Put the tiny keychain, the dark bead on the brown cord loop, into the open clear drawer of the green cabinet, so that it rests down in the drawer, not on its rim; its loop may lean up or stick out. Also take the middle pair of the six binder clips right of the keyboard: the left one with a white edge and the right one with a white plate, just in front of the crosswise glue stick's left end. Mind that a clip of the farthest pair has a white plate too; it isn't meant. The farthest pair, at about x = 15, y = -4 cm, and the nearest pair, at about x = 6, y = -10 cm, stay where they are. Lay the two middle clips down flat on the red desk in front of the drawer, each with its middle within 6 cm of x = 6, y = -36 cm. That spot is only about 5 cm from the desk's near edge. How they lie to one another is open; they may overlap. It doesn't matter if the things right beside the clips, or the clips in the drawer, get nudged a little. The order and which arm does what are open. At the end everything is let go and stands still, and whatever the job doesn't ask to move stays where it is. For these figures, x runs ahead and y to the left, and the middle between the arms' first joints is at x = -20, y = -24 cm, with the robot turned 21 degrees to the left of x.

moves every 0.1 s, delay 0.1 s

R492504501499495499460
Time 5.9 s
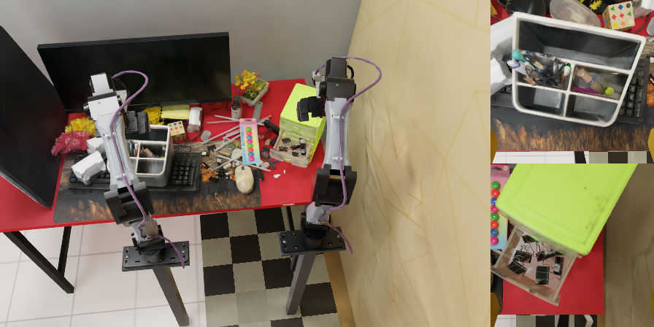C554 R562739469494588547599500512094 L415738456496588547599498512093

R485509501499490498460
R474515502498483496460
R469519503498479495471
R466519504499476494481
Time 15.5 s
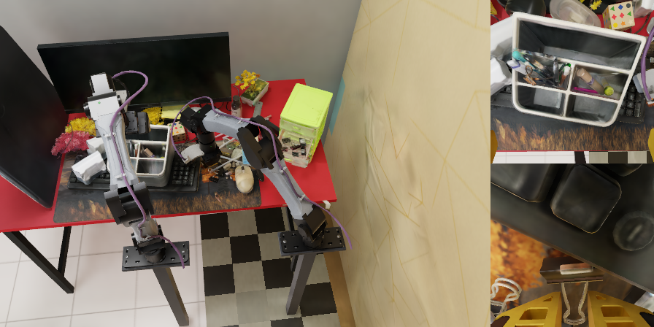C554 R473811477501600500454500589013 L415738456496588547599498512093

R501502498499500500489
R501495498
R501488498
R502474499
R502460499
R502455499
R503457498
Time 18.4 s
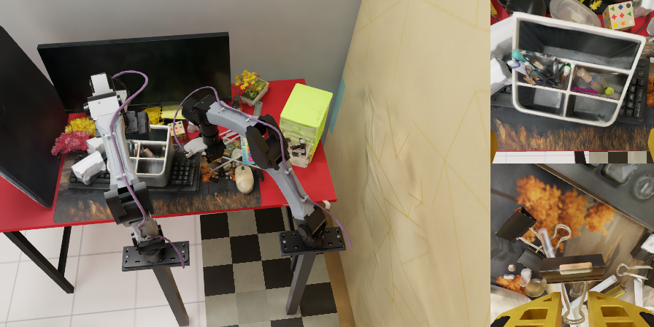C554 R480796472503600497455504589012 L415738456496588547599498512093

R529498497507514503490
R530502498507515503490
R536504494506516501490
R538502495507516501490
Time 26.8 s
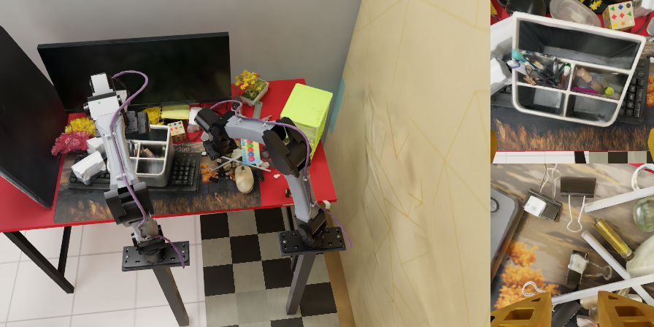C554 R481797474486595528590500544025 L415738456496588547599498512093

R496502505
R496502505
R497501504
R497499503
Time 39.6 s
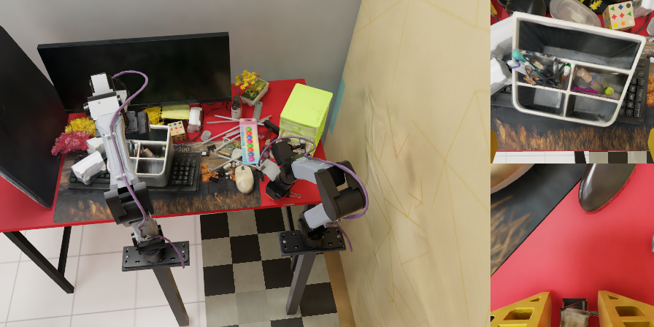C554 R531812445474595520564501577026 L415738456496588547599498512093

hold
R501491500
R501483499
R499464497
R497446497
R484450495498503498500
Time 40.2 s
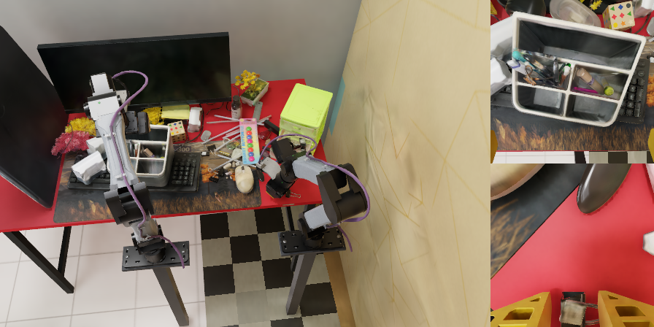C554 R530807446473594521564501577026 L415738456496588547599498512093

R474464489493506495500
R470480483489509492500
R472488487488514489500
R472489492491516489500
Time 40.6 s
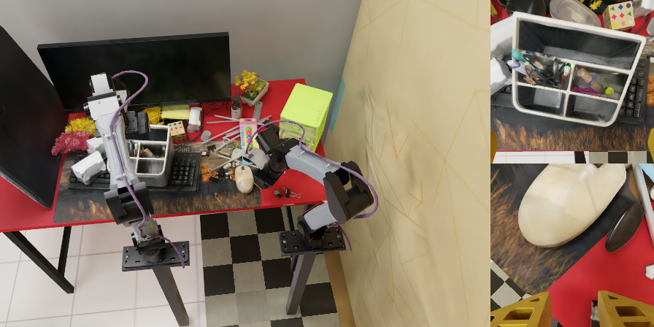C554 R518795445472594518562503579026 L415738456496588547599498512093

R470489496493517489500
R469490496494517490500
R469490496494517489500
R469491496494517489500
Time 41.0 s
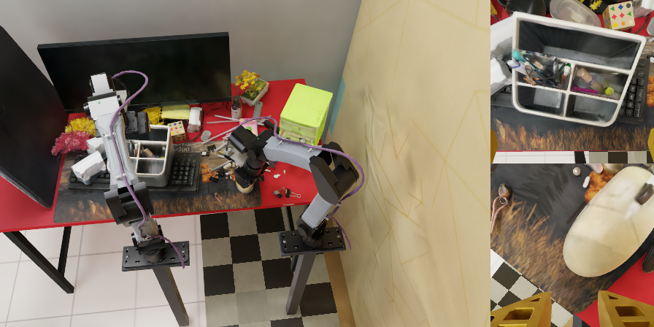C554 R504792443480597512568505573026 L415738456496588547599498512093

R483493497496514491500
R484494495496513490500
R482495493495513489500
R472495494495512489500
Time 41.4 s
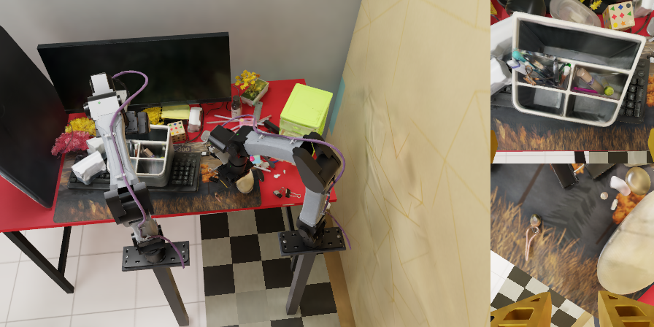C554 R493791443485599508575506566026 L415738456496588547599498512093

R481496494497510490500
R490501494498509490500
R495504494498508491500
R494506495499506491500
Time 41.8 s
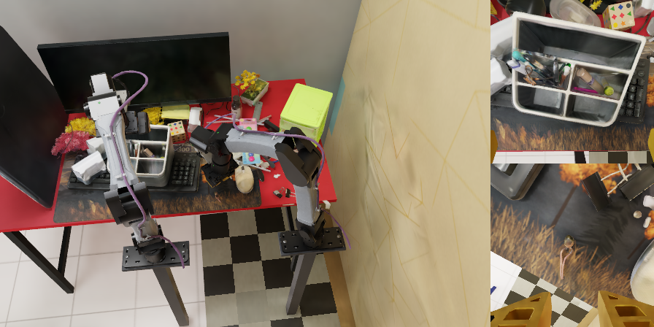C554 R483791442489599504579506561026 L415738456496588547599498512093

R494506496499505492500
R496504496500505493500
R500501497501504493500
R504502497501504494500
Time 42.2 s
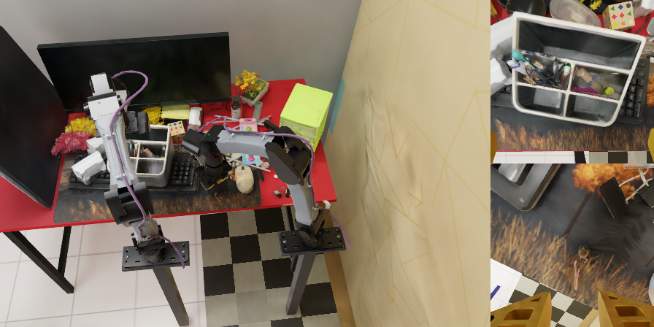C554 R478794441492600502581505559026 L415738456496588547599498512093

R506504498501503494500
R507506499501503494500
R507509499501502494500
R507511499501502494500
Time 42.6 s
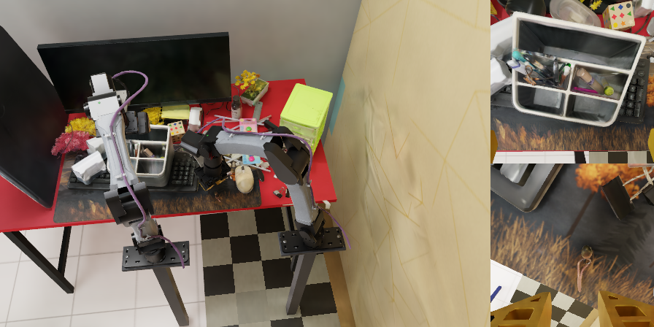C554 R478795441492600502581505558026 L415738456496588547599498512093

R507510499501502494500
R507509499502502495500
R507507499502502495500
R507506499502502495500
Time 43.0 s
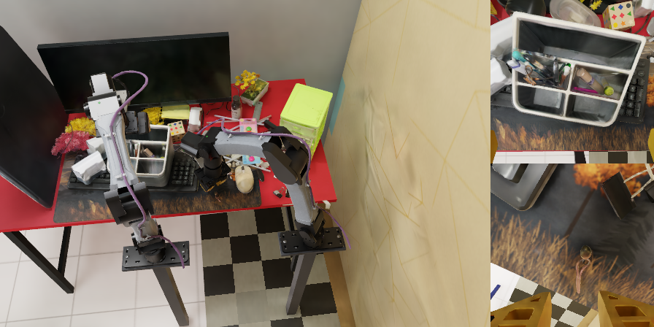C554 R478796440493600501581504558026 L415738456496588547599498512093

R506504500502502495500
R506504500502502495500
R505504500502502496500
R505503499501501496500
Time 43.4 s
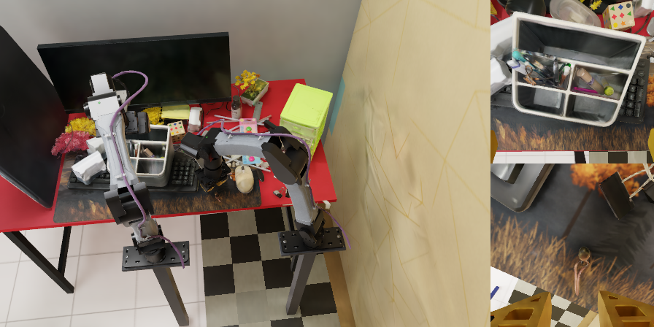C554 R478797441495600503582503557026 L415738456496588547599498512093

R504502499
R504501499
R503500499
R503499498
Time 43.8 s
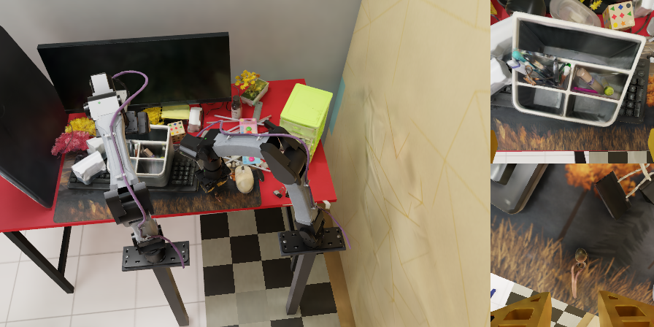C554 R479798441496600504583501556026 L415738456496588547599498512093

R503499498
R502499498
R502499499
hold
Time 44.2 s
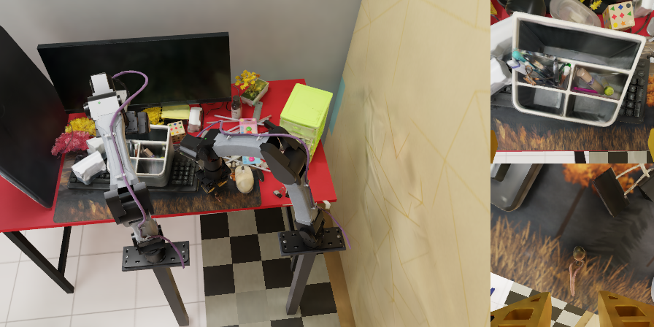C554 R479798441498600504583500556026 L415738456496588547599498512093

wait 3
R498499500
hold
hold
R498499500
R498499500
R498499501
R498499501
R499504502500501501500
R500509504
R501518506
R501524508500502501500
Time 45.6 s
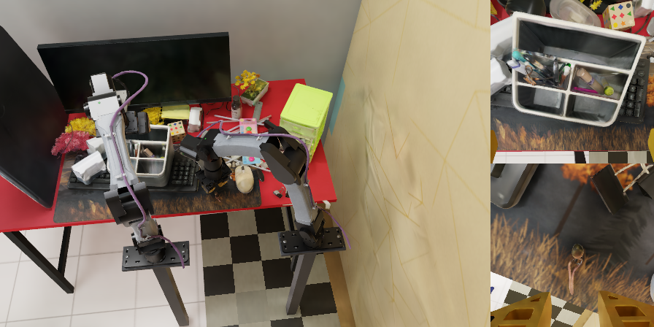C554 R480798440498600503583499556026 L415738456496588547599498512093

R500525507
R500523507501502502500
R498519507501501503500
R498515506501501503500
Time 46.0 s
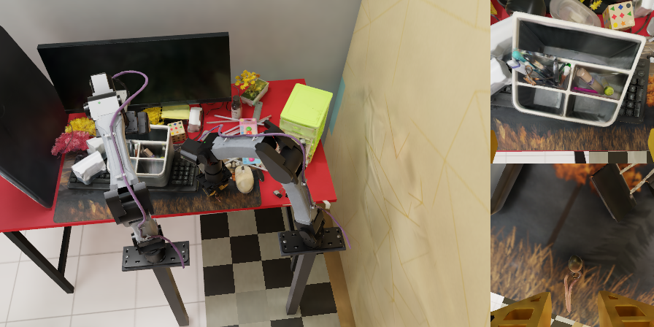C554 R480804441500600503583499556026 L415738456496588547599498512093

R498511506501501503500
R500508505
R501507504
R501507504
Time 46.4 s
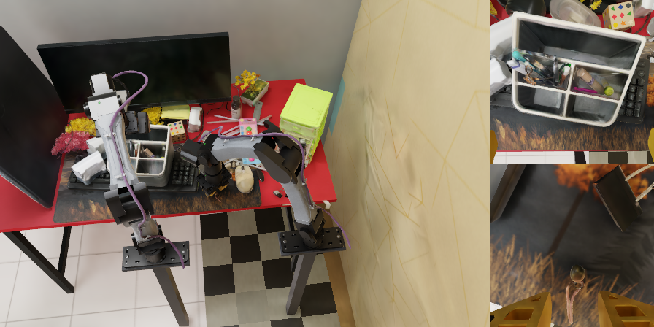C554 R480805441499600503583499556026 L415738456496588547599498512093

R501506503
R500504503
R499505502
R498506501
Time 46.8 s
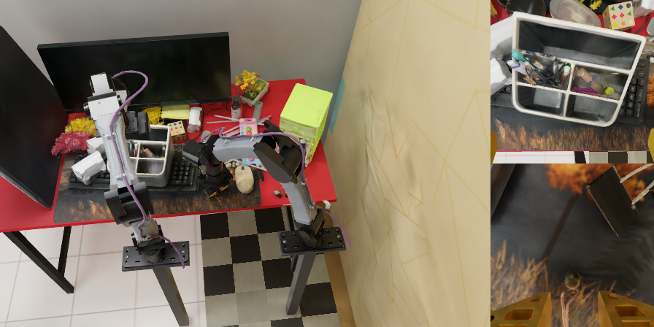C554 R480807442498600504584500555026 L415738456496588547599498512093

R499508500
R499509500
R500510500
R500511500
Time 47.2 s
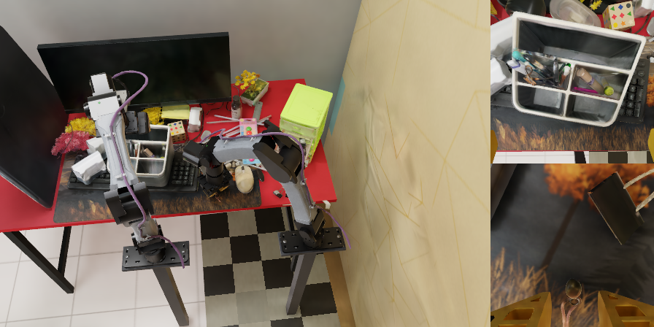C554 R480809443497600504584500555026 L415738456496588547599498512093

R500508500
R500505499
R500503499
R500502499
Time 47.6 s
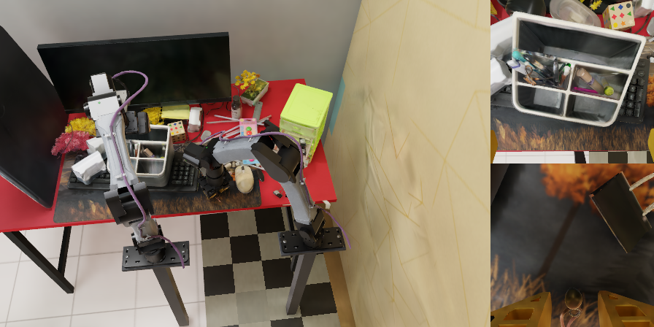C554 R480811443497600504584500555026 L415738456496588547599498512093

R501502499
R501502499
R501502499
R501502499
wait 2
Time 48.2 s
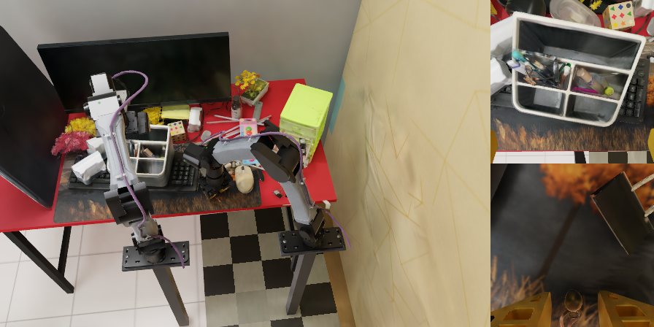C554 R480811443497600504584500555026 L415738456496588547599498512093

hold
hold
R500500500500500500475
R500500500500500500475
R501500500500500500491
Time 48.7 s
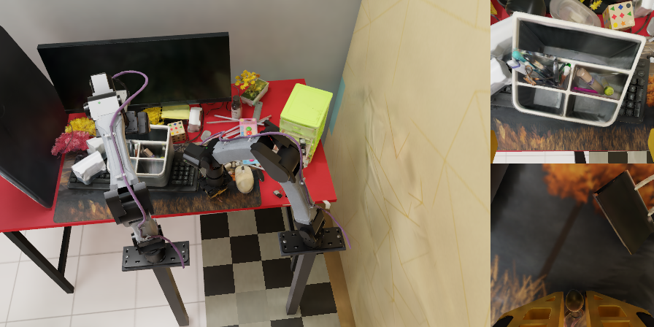C554 R480811442497600503583501555010 L415738456496588547599498512093

R501500500500500500492
R501500500500500500492
R501493500
R501486500
R500474500
R500461500
R499456501
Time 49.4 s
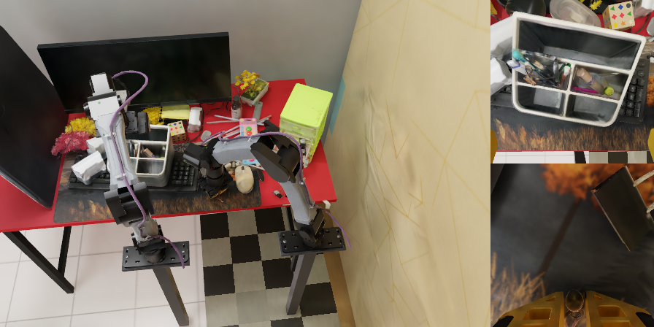C554 R480810442498600503583500555010 L415738456496588547599498512093

R499456501
R501464499
R502471499
R502476499
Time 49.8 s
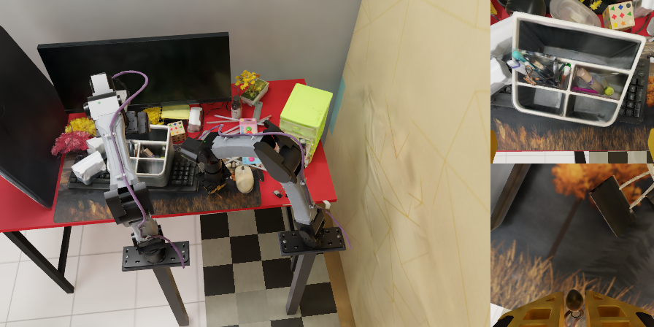C554 R479804443498600503583500555010 L415738456496588547599498512093

R500477500
R499477501
R498477501502500503492
R498480502502500503492
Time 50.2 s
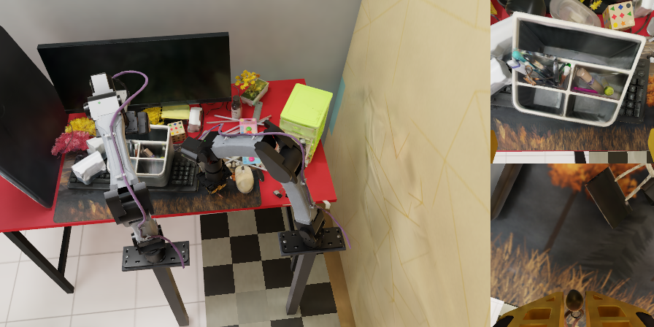C554 R480803442499600502583499555010 L415738456496588547599498512093

R498487501
R500496500
R501502499
R501503500
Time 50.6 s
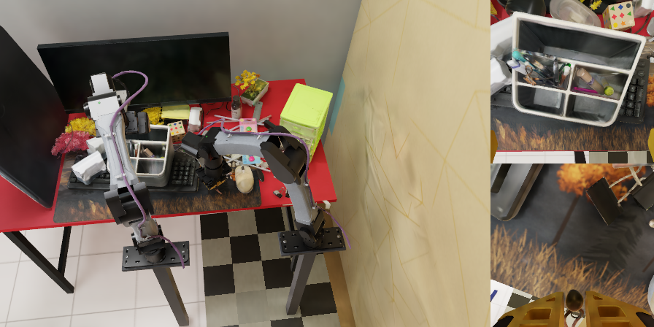C554 R479798442496600504583501555010 L415738456496588547599498512093

R500503500
R500503500
R500503500
R500503500
R500503500
R500503500
R500503500
R500503500
R500502500
R500502500
R500502500
R500502500
R500502500
R500502500
R506496503501502499492
R512490506502503499492
R526476512504506498492
R539462517506509498492
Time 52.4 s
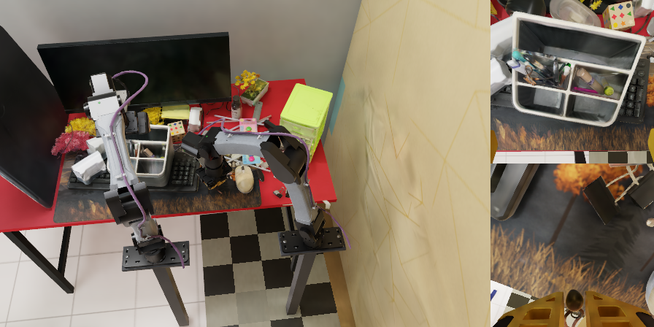C554 R480798443497600504584500554010 L415738456496588547599498512093

R550448519508511498492
R556442519509511497492
R560445517508511495492
R562449517508511494492
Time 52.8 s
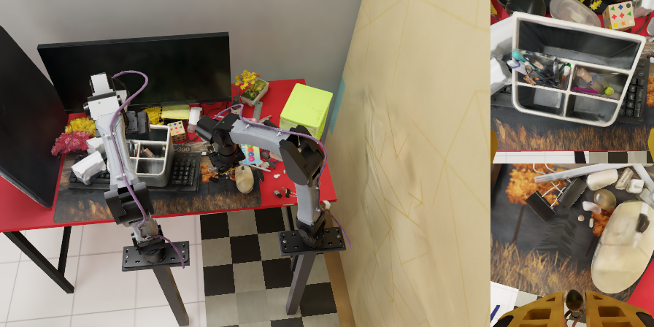C554 R492784451497599513590497544010 L415738456496588547599498512093

R556455516507509494492
R550458516507507496492
R545462514507506497492
R533471509505503497492
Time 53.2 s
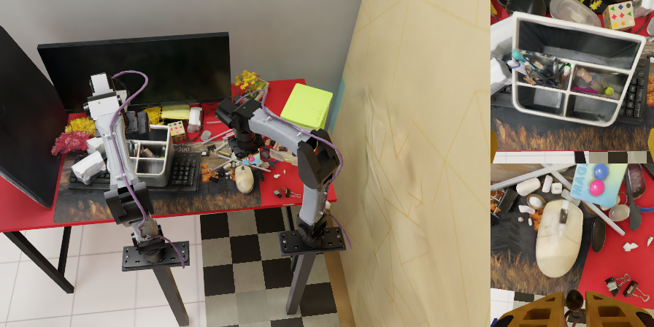C554 R508774457503598518594491532010 L415738456496588547599498512093

R533474509506503497492
R535476511506504498492
R543474515507506498492
R534477510506504499492
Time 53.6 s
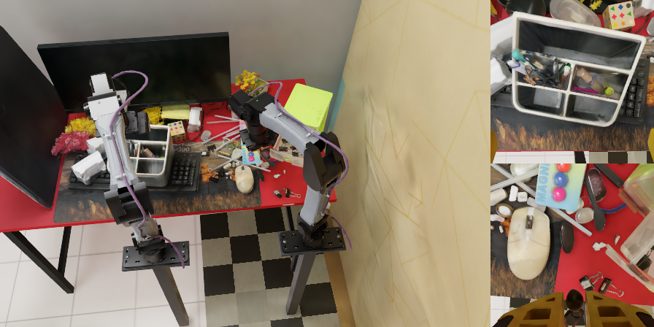C554 R518769461506597522596488526010 L415738456496588547599498512093

R534482509506503498492
R536486511506503498492
R543488514507504498492
R534490511507503498492
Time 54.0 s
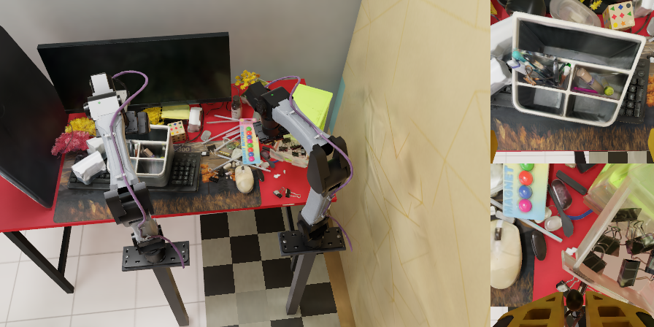C554 R529766466509596525597486519010 L415738456496588547599498512093

R531497511507502498492
R529502515508502499492
R525503515508502500492
R518506514508501500492
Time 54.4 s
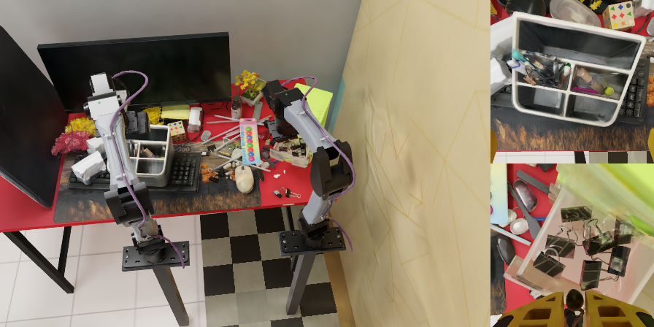C554 R540768467513596525598483514010 L415738456496588547599498512093

R510508513508499501492
R506505511507498501492
R504505511507499501492
R500504510508499502492
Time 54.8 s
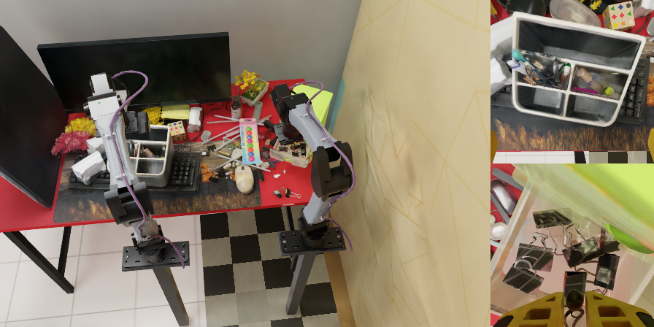C554 R544773469514596525598482513010 L415738456496588547599498512093

R500506508507499502492
R500503508507500502492
R500500509507500502492
R499499508507500502492
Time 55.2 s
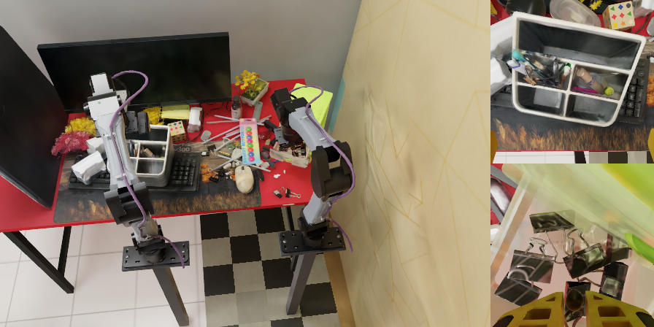C554 R545777469514596526597482514010 L415738456496588547599498512093

R500500507507500502492
R500500507506500502492
R500499507507500502492
R500498506506500501492
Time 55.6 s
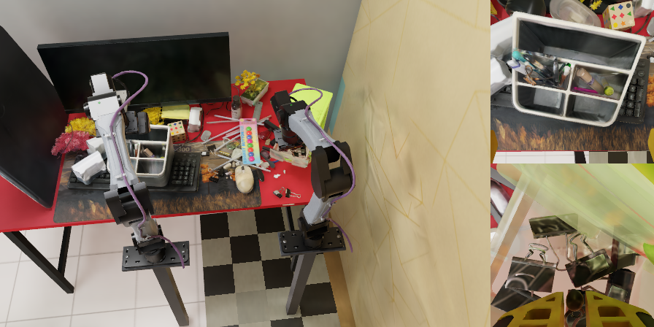C554 R545780470514595528597482514010 L415738456496588547599498512093

R500497504505500501492
R501496503503500501492
R501496503503500501492
R501496503503500501492
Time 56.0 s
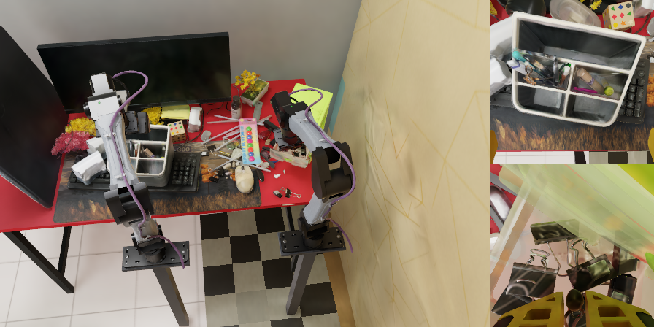C554 R544780470513595529598483513010 L415738456496588547599498512093

R501496503503500501492
R501496503503500501492
R500496502
R499496502
R499497502
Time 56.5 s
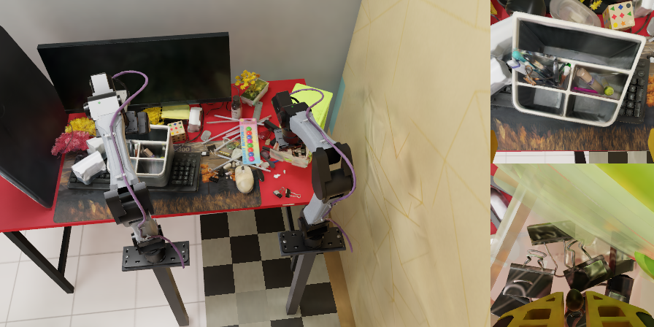C554 R545780471513594531598483513010 L415738456496588547599498512093

R499499502
hold
hold
hold
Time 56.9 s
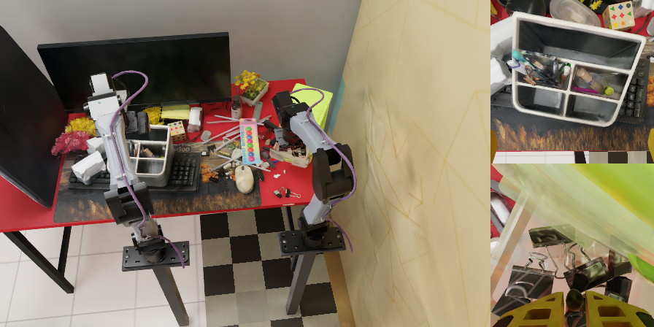C554 R545779471512594532598483513010 L415738456496588547599498512093

hold
R500500500500500500514
R500500500500500500509
R500500500500500500506
hold
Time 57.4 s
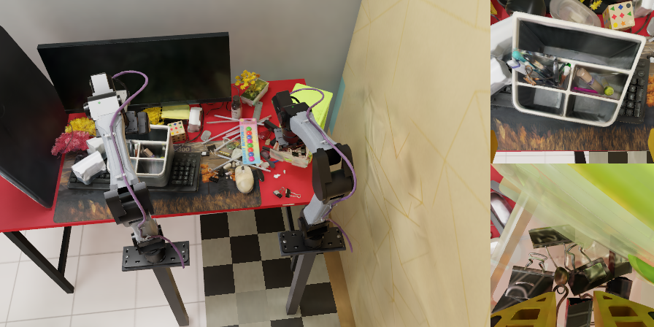C554 R545779471512594532598483513019 L415738456496588547599498512093

hold
hold
hold
R500494499
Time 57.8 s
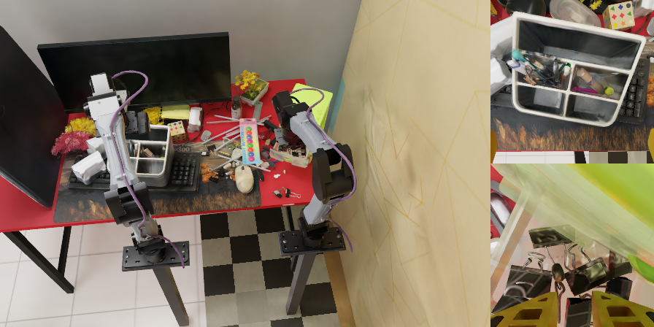C554 R545779471512594532598483513018 L415738456496588547599498512093

R499487499
R499472498
R499458498
R499450496
R500453490497500499500
R501466487494500498500
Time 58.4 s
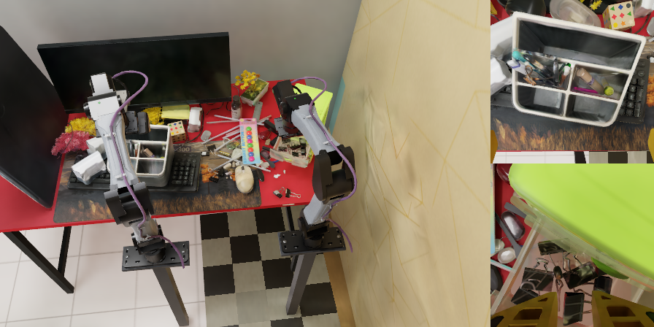C554 R544766474510592538598484512018 L415738456496588547599498512093

R502477485493500497500
R503492487492500497500
R502500489492500497500
R501503492493500498500
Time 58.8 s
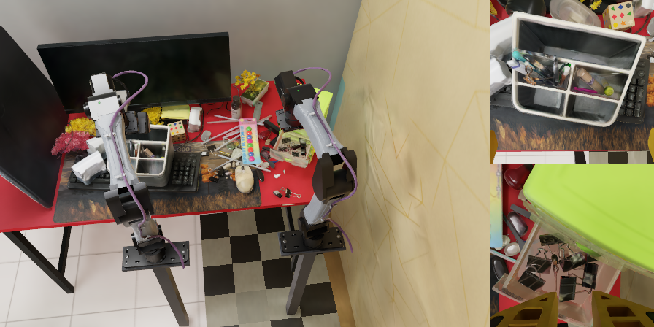C554 R544758472511592537598484512018 L415738456496588547599498512093

R500502495494501498500
R500501496496501498500
R499500497496500499500
R500500497497500499500
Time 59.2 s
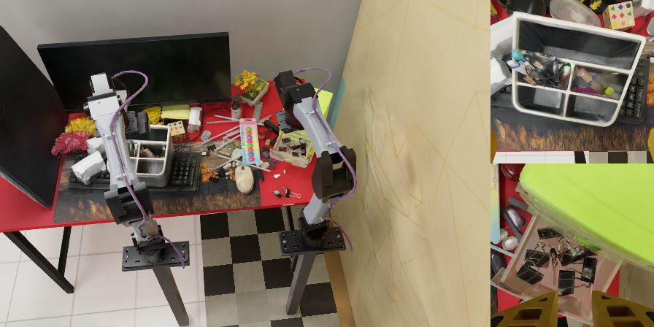C554 R545758471512593534598483512018 L415738456496588547599498512093

hold
hold
hold
hold
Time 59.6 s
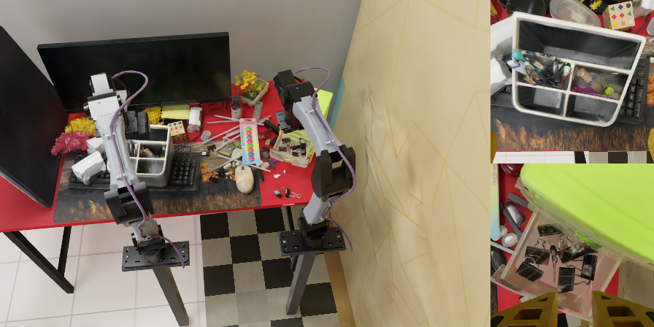C554 R545758471512594532598483513018 L415738456496588547599498512093

hold
hold
hold
hold
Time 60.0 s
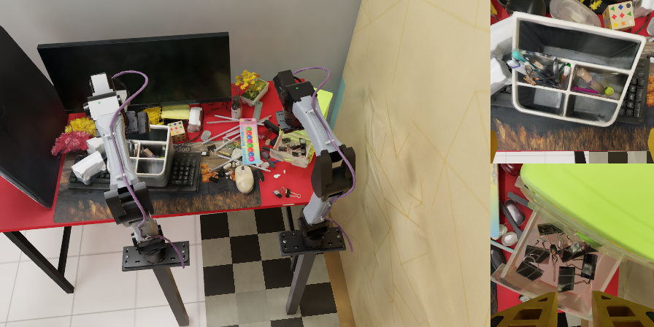C554 R545758471512594532598483513018 L415738456496588547599498512093

hold
hold
hold
hold
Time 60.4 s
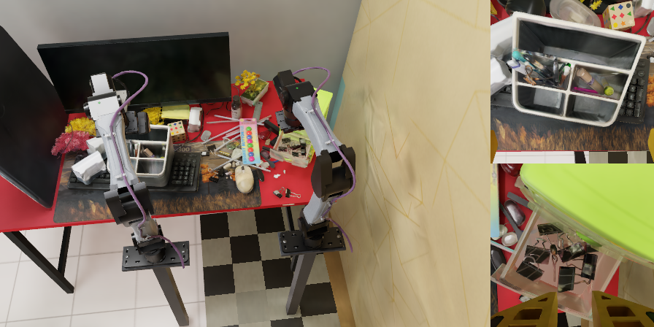C554 R545758471512594532598483513018 L415738456496588547599498512093

hold
hold
hold
hold
